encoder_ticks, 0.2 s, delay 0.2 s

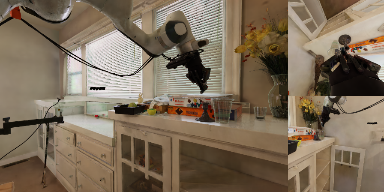R joints -7 31 2 -75 -11 133 15, 819 -103 163, 42 -16 -90, 25 97 -5, 13. Camera 199 -448 152, 62 79 -4, 79 -62 -1
1966,2402,2071,1198,1920,3559,2214,13

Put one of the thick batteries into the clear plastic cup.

1913,2462,2081,1277,1959,3587,2135,0
